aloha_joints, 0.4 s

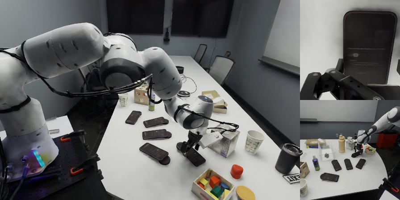R joints -35 71 22 -78 -27 143 -95, 661 -186 20, 1 9 -100, -100 1 -1, 88. Camera 83 -608 653, 52 74 -43, 83 -56 3
[-0.612, 1.233, 0.378, -1.361, -0.467, 2.490, -1.665, 1.00]

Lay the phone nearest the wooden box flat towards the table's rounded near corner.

[-0.592, 1.280, 0.376, -1.285, -0.437, 2.457, -1.685, 1.00]
